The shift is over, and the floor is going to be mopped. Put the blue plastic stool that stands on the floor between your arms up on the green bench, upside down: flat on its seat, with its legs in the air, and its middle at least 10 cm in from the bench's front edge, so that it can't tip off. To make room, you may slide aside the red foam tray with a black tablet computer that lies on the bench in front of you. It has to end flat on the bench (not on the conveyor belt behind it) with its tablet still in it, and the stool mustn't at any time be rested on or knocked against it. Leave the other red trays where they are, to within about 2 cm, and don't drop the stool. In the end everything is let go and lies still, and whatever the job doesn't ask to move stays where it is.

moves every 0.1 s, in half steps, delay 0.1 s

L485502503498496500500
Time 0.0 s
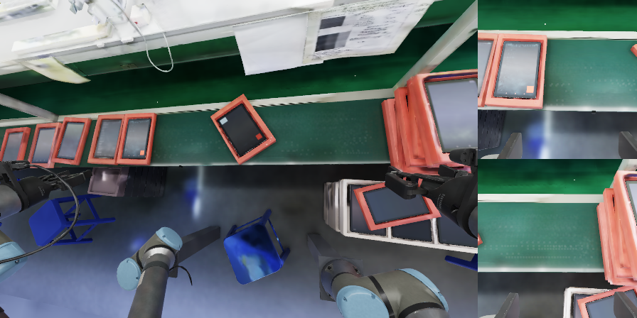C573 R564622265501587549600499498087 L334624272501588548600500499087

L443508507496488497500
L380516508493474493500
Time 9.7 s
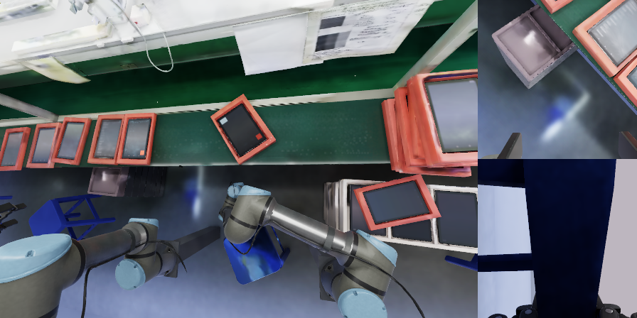C573 R431804190511500401500400500042 L239644238494594534570480568087

R498496500500500500460
R498496500500500500460
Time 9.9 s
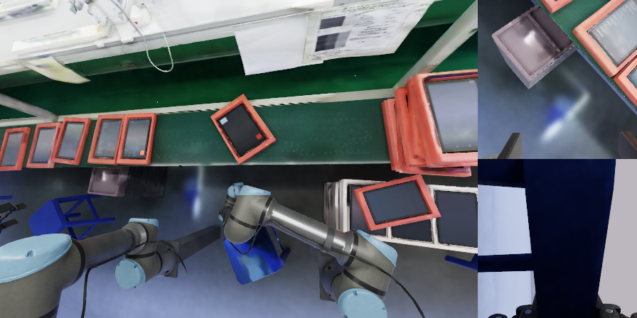C573 R431804190511500401500400500042 L239644238494594534570480568087

R498496500
R498484500
R500472500
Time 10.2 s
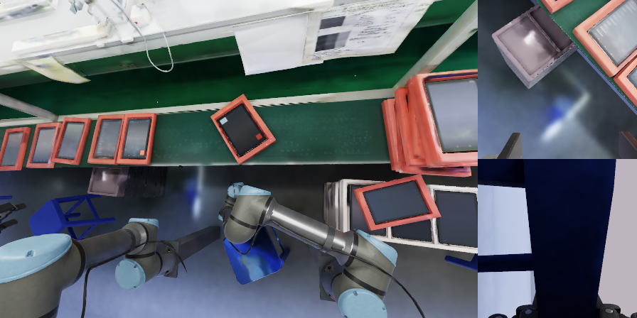C573 R431803190511500401500400500042 L239644238494594534570480568087

R500466500
R500466500
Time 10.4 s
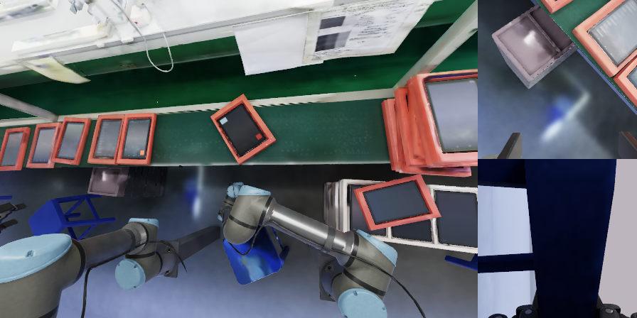C573 R431801190511500401500400500042 L239644238494594534570480568087

R500480500
R500490500
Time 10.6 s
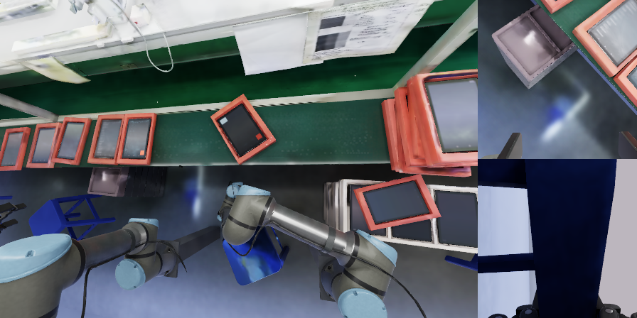C573 R431798190511500401500400500042 L239644238494594534570480568087

hold
hold
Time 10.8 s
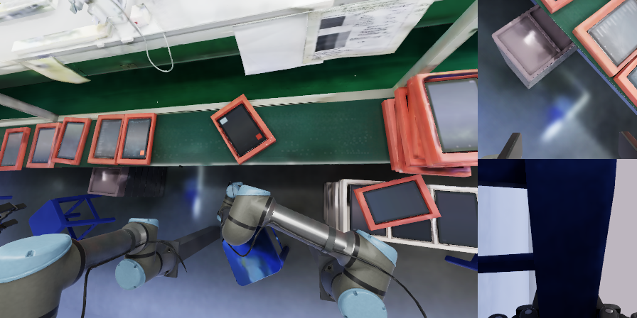C573 R431797190511500401500400500042 L239644238494594534570480568087

R500496498
R497480495504496501490
R494458491508492502490
R491436484511486504490
